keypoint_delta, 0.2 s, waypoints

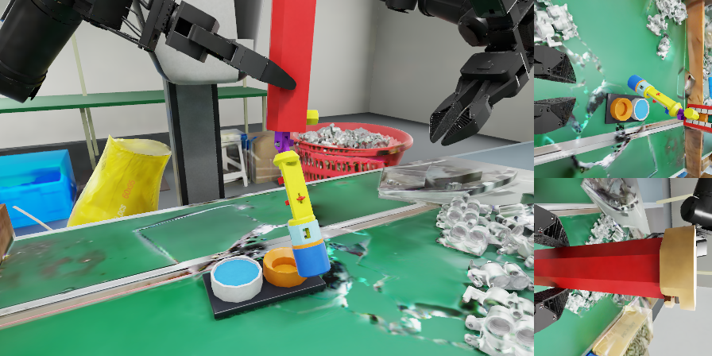R 27 33 473, 88 46 5, 8 -4 -100, 47. L 286 127 527, -65 70 -30, -41 0 91, 16. Camera 366, -1 34 94, 100 2 0

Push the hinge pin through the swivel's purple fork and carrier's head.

R499494503499501489497505520 L500500500502500496498500504
